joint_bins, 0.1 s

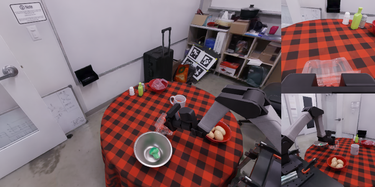R joints 4 144 65 54 1 -3, 543 27 63, 91 3 -42, 6 -100 6, 8. Camera 227 494 761, 58 -51 -63, -69 -72 -5

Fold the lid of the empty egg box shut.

128 129 125 135 128 127 18
